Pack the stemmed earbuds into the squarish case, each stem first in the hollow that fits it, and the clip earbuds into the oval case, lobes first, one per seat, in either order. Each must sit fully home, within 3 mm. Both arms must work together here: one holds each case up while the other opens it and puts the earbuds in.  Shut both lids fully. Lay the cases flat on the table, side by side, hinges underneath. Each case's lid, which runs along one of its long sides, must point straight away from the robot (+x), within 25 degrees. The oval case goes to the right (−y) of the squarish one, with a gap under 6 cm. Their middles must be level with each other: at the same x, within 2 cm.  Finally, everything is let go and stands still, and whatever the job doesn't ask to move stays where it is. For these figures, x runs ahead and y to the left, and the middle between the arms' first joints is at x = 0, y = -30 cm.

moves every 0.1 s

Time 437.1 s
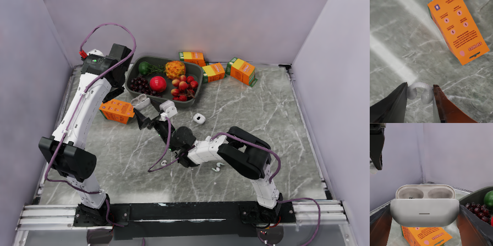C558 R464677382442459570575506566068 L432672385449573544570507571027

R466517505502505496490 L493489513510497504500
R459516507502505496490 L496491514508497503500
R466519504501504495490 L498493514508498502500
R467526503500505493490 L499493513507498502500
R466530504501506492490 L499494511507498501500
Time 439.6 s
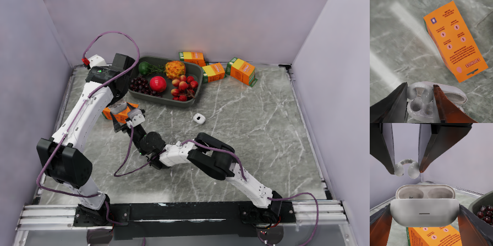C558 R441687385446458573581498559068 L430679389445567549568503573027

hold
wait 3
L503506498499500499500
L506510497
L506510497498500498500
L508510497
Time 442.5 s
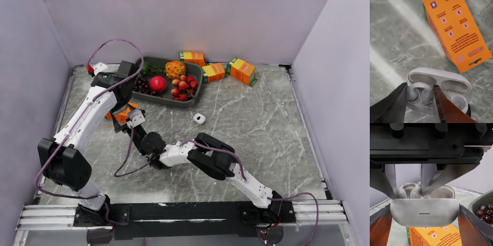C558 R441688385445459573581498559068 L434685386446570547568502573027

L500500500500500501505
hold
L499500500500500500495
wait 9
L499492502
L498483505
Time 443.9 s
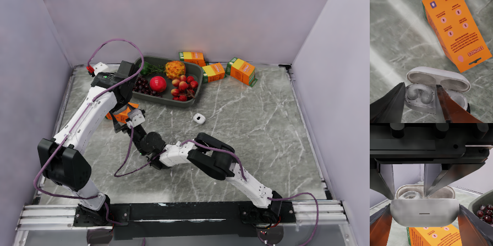C558 R441688385445459573581498559068 L434685386447570548568502573032

L497474507
L497469509
L495479506497501502500
L495490502494501502500
R510500509 L496499499493501502500
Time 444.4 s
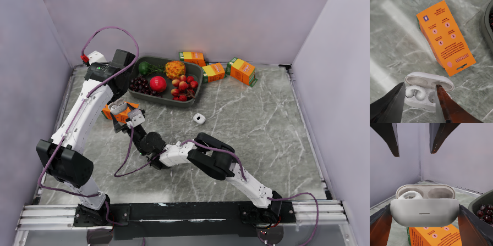C558 R441688385445459573581498559068 L434674389447568551568498573032

R519501518 L498501500494501502500
R529503527 L501503498495500497511
R537503534 L504504497495500492511
R540499536500498503490 L506504496495499488509
R529494523501497504490 L505503497496499489500
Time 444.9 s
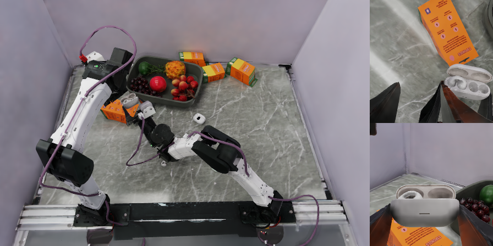C558 R452692397445462575582495557068 L434675388451573548568497573042

R526491519502496505490 L512507491496498487500
R525489518502495505490 L518512486496497485500
R528490522502495505490 L523515480496496482500
R525490518502496504490 L519514480496496485500
R528485524502497505490 L523517476495496485500
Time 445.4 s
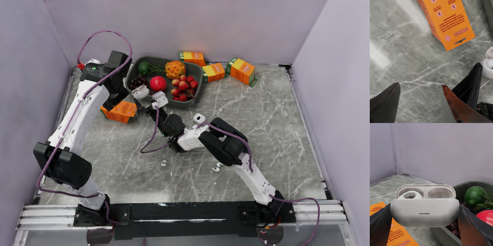C558 R461692408445462574581496559068 L438678383461581545564489576042

R527483523502497504490 L528520474495495484500
R527480526502496504490 L534527469494495483500
R520483518501496503490 L529521475495496486500
R516483519500497502490 L529520478495495486500
R510482519500496502490 L530521480496494485500
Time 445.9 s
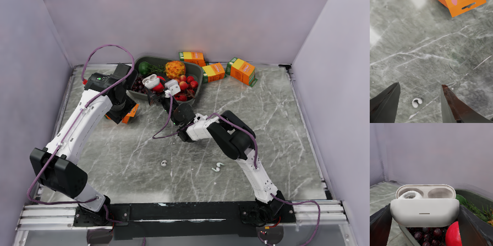C558 R471688418445460573581497559068 L447686374472588538559484579042

R507479521500496502490 L534528475494493484500
R504477516501496503490 L529523480495494487500
R503482510501497502490 L530521482496493486500
R502489505 L531522483495492486500
R500491501 L534529478493492485500
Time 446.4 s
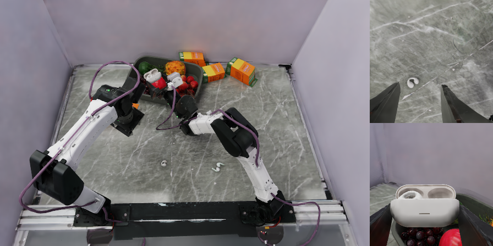C558 R472686423442461572579497562068 L456696365482593531551482584042

R500489500 L529523482494494487500
R501487500501500503490 L529524483494493487500
R501487500501500504490 L530525484493491486500
R502487500501500503490 L533530480491490485500
R502488500501500503490 L528524484492492488500
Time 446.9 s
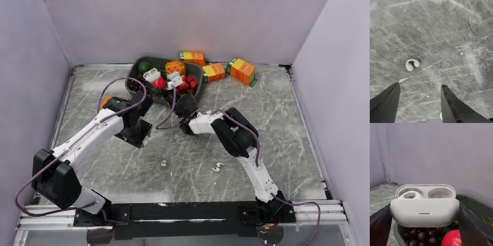C558 R471685423442460571578498563068 L465706358492597522542483589042

R502491500 L527526486491491488500
R501496500 L528528487490490487500
L528533485488490487500
R500504501 L526536485486489487500
R500504501 L524534489486490488500
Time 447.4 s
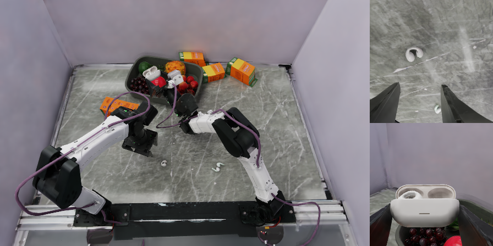C558 R471682422443459571578499563068 L472716354503599513531487594042

R500503501 L521531492487490489500
R500504501 L519527493488492491500
R500503501 L514519495491493493500
R500503501 L511516496491494494500
R500503501 L508515495491495495500
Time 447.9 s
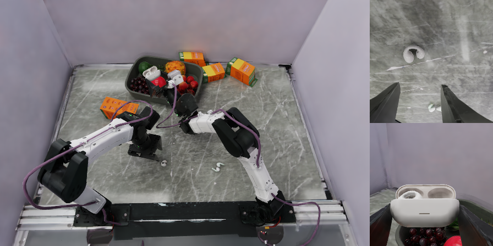C558 R471682422443459571578499563068 L476724352511599506523492597043

R500503500 L506516495490495496500
R500503500 L505517493490496497500
R500503500 L504517494490495497500
R500503500 L503516494491495497500
R500503500 L503515495491495497500
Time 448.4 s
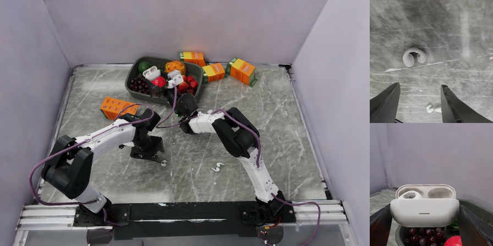C558 R471682422443459571578499563068 L478727352514599502519496598043

R500503500 L502512495492496498500
R500503500 L502509495493497498500
R500503500 L501508495493497499500
R500503500 L500507494493498499500
R500503500 L500507494493498500500
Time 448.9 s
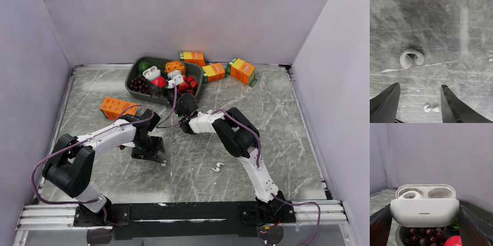C558 R471682422443459571578499563068 L479728352516599501518496598043

R500503500 L500507494493498500500
R500503500 L500506494494498500500
R500502500 L499503496496498500500
R500502500 L499500497
R500503500 L498500497
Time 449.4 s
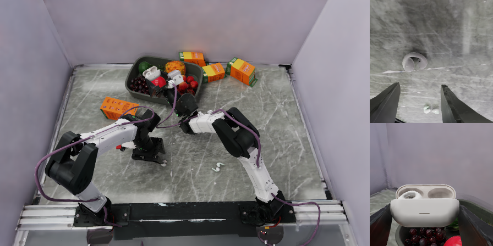C558 R471682422443459571578499563068 L479730352517598497516501599043

R500502500 L498500497
R500503501 L499500498
R500503500
R500503500
R500503500
R500503500
R500503500 L500506500
R500503500 L500512500
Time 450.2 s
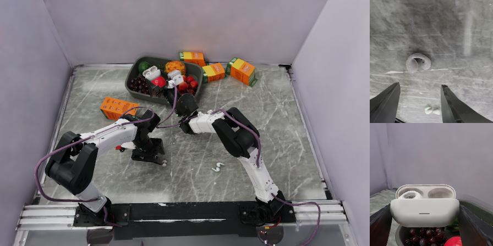C558 R472682422443458571578499563068 L478731350516599495515502599043

R500503500 L501516501
R500503500 L503516503
R500503500 L504514506
R500503500 L505509506503500498500
R500503500 L505508506503500498500
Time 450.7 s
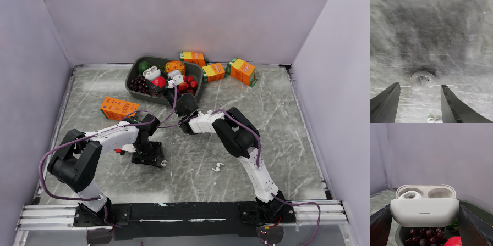C558 R472682422443458571578499563068 L478735349516599494515504599043

R500503500 L505508506
R500503500 L505510505
R500503500 L505509504
R500502500 L505507504
R500502501 L505504505
